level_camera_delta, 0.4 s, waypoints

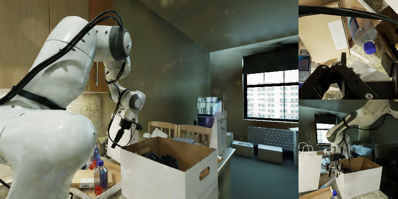R -206 264 856, -45 87 -20, 14 -16 -98, 60. Camera 510, 0 0 100, 100 1 0

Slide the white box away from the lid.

R535502541499540475501
